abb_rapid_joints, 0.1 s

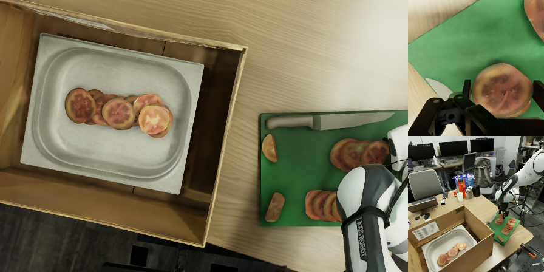R joints -34 36 8 -115 2 146 -99, 526 -225 60, -3 14 -99, -94 33 8, 71. Camera 670 83 1256, -13 4 -99, 15 -99 -6
MoveAbsJ [-33.7,36.0,8.4,-115.2,1.9,146.3,-99.5], vmax, fine, tool0;
g_MoveTo 71.0;

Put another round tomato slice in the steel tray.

MoveAbsJ [-33.9,35.4,8.7,-115.5,2.4,145.6,-99.4], vmax, fine, tool0;
g_MoveTo 71.4;
